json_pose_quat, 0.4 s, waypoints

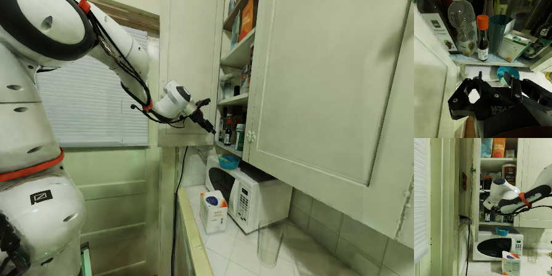R 631 109 452, 71 -28 -65, -39 -92 -3, 66. Camera 54 -409 515, 71 69 -13, 70 -71 7
{"arm": {"position": [0.631, 0.109, 0.452], "rotation": [0.069, 0.889, -0.186, 0.412], "gripper": 0.066}}

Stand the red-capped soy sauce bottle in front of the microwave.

{"arm": {"position": [0.682, 0.109, 0.470], "rotation": [0.072, 0.874, -0.144, 0.459]}}
